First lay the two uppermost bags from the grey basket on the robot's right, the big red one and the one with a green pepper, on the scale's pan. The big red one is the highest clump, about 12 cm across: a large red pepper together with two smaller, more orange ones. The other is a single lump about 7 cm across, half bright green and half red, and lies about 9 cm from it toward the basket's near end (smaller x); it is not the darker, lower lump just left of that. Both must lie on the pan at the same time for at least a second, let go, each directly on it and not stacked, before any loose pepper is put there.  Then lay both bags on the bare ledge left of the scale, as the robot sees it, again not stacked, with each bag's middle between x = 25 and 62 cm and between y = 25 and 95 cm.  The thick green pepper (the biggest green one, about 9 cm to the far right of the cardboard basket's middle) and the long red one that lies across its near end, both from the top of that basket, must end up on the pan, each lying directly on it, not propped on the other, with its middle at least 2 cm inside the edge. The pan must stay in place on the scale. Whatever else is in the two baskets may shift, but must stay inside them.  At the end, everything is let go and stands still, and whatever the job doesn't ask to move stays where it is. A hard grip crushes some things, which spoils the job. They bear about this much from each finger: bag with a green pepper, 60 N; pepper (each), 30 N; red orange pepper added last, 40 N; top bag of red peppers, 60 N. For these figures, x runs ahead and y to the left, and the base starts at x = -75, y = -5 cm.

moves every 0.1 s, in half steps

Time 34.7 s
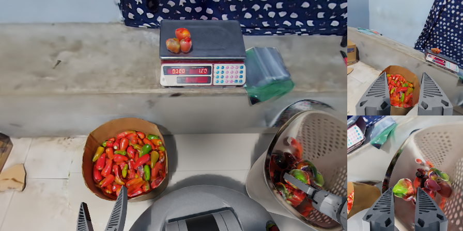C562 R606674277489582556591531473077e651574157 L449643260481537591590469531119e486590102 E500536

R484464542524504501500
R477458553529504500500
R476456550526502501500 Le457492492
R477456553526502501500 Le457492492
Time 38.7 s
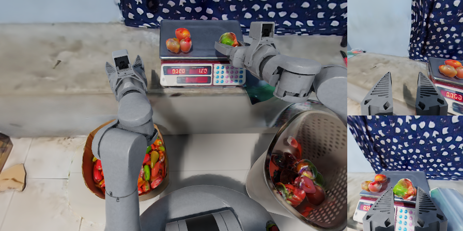C562 R546623390479551583598510519077e612605258 L455621366470541586595502532094e460622224 E500536

R468492571490498488500e415458567 L494474564493498505500
R468488567490498490500e414454563 L492474562493498507500
R466498557492498490500 L492474553495498507500
R474504548496498491500 L491476545495496505500
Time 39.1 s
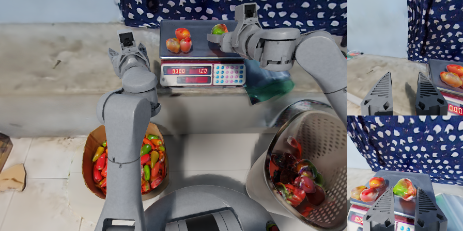C562 R540624402482559579598504520076e598596269 L456618378469545584595506532094e460611236 E500536

R480504541497498493500 L488478538
R487502534497500495500 L488478532497498504500e488458530
R491502525496500497500 L485484524e483466523
R497506518 L481488513
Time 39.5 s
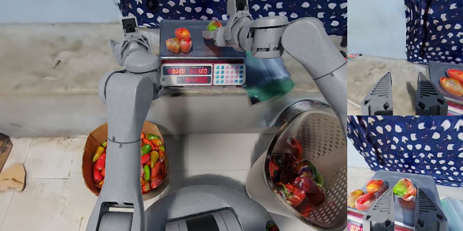C562 R537626407483562577598502520076e591591272 L457615384469546583595508531094e460604241 E500536

R499510514 L481496502
R502510513 L486498499
R502506513 L486500499
R502506511 L486500499
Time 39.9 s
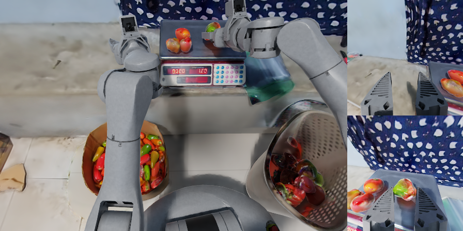C562 R537628408483562577598502521076e589591273 L456615384468546583595508532094e460604242 E500536

R502506511 L486500499
R502508513 L490500498
R502504511 L494498499
R503504507
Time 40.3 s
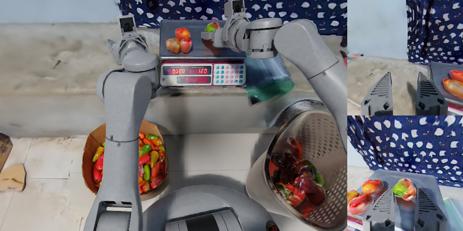C562 R536629410483562577598502520076e588591273 L455615384467546583594508532094e459604241 E500536

R503504505
R504504503
R504504503
R504504503
R504504503
R504504503
R504504503
R504504503501500496526
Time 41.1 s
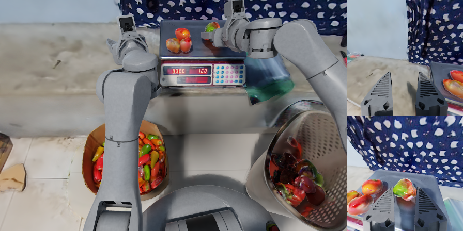C562 R536629410483562577598502520081e588590273 L455615384467546583594508533094e459604241 E500536

R504504503501500496526
R504502503500500498515
hold
hold
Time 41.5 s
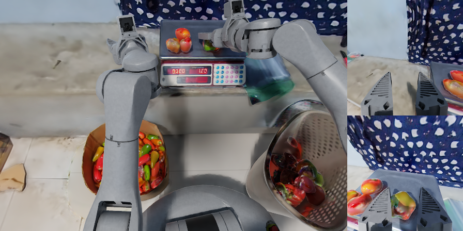C562 R537630410483562577598501521101e588590273 L455615384467546583594508533094e459604241 E500536

hold
hold
R503472482502500500500
R507442463506500501500
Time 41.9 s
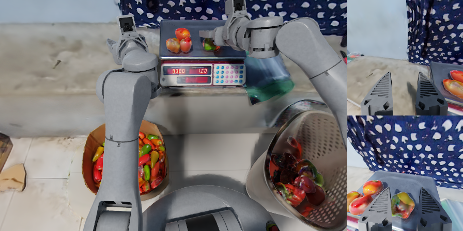C562 R537627409484561578598500520101e589590273 L455615384467546583594508533094e459604241 E500536

R510440447506498501500
R516452442504496501500
R523466437504494503500
R527476436502494502500
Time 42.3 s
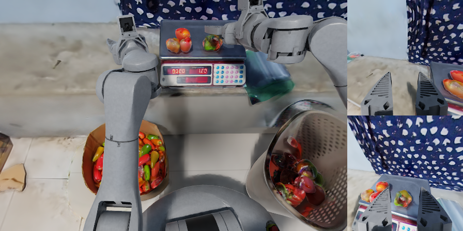C562 R540612397480556581597502523101e600595269 L455615384467546583594508533094e459604241 E500536

R522494451500496500500e533524478
R521498455500494500500e531524476
R520502449500492500500
R522502451500492500500
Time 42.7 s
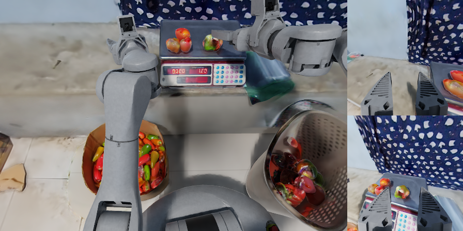C562 R545609389477554581596502527101e608598265 L455615384467546583594508533094e459604241 E500536

R515506466
R512504472500496500500
R509500473
R509502475500496502500
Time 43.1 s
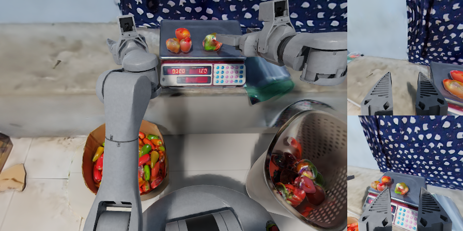C562 R547608384475554581596502529101e613599262 L455615384467546583594508533094e459604241 E500536

R508504479
R505504483
R503502484
R505500487500498502500e522492492
